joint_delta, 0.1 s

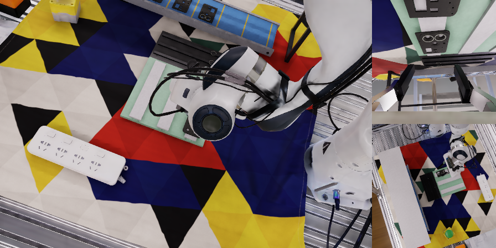R joints 15 12 -8 -153 -72 131 28, 362 -91 67, 3 -74 -68, 100 -1 6, 66. Camera 399 423 743, -1 -49 -87, -94 -30 18

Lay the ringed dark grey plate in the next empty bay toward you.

R506531507515494497474501
